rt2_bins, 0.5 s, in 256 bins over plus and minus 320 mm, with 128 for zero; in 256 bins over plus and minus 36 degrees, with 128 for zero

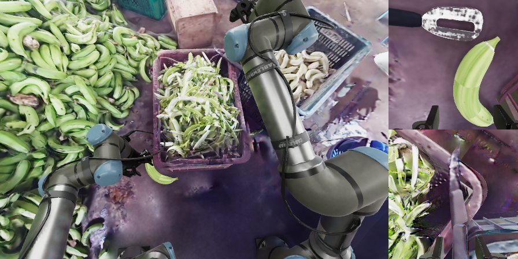R 795 -168 345, 16 12 -98, 59 -81 0, 39. L 397 248 86, -26 -29 -92, 60 -80 8, 65. Camera 292 53 925, 32 -5 -95, -6 -100 3

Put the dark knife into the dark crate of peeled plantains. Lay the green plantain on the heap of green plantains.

0 135 132 121 123 135 120 140 127 125 119 128 128 128 62
